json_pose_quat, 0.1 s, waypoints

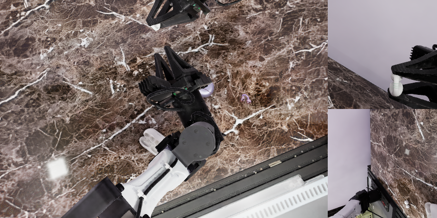R 382 2 223, -10 88 -47, 5 -47 -88, 26. L 319 12 205, 99 8 8, 2 -81 58, 24. Camera 124 88 753, 17 -7 -98, -38 -93 0
{"right": {"position": [0.382, 0.002, 0.223], "rotation": [0.513, -0.857, -0.045, 0.029], "gripper": 0.026}, "left": {"position": [0.319, 0.012, 0.205], "rotation": [0.195, 0.635, 0.234, 0.710], "gripper": 0.024}}

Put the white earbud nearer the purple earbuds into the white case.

{"right": {"position": [0.382, 0.003, 0.212], "rotation": [0.507, -0.860, -0.041, 0.037], "gripper": 0.022}, "left": {"position": [0.318, 0.009, 0.206], "rotation": [0.195, 0.632, 0.234, 0.712], "gripper": 0.023}}
